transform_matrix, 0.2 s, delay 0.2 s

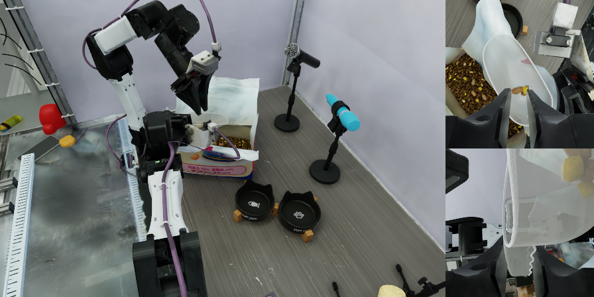R 84 117 315, 46 87 -19, 4 -23 -97, 27. L 166 62 367, 35 -63 -69, -87 -49 1, 16. Camera 8 -529 843, 24 65 -72, 94 -34 0
right matrix: 0.886 0.036 0.462 0.084 -0.443 -0.231 0.866 0.117 0.138 -0.972 -0.188 0.315; gripper: 0.027
left matrix: 0.346 -0.872 0.347 0.166 -0.598 -0.490 -0.634 0.062 0.723 0.012 -0.691 0.367; gripper: 0.016

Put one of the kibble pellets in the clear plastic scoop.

right matrix: 0.886 0.036 0.463 0.084 -0.443 -0.229 0.867 0.117 0.137 -0.973 -0.187 0.315; gripper: 0.000
left matrix: 0.359 -0.860 0.362 0.188 -0.580 -0.510 -0.636 0.127 0.731 0.019 -0.682 0.373; gripper: 0.015
